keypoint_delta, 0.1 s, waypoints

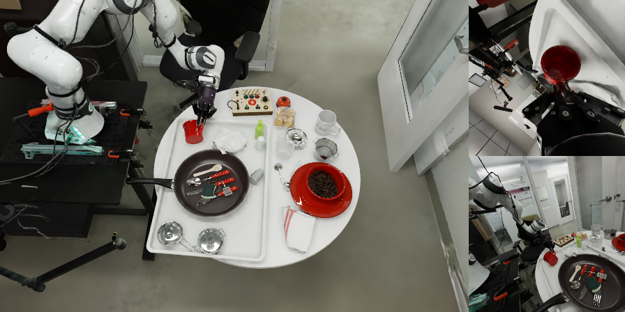R -151 1190 892, -22 50 -84, 74 64 19, 13. Camera 1284, 0 85 52, 100 0 0

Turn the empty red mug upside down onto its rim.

R499500500508508502489492497
